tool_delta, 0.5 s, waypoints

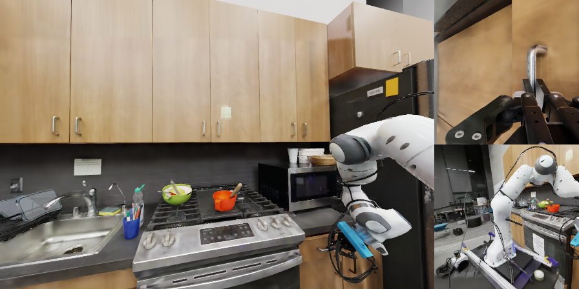R 593 543 739, -46 72 51, -15 -63 76, 11. Camera 605, 0 -3 100, 100 1 0

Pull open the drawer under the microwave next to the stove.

R522412433514499503489
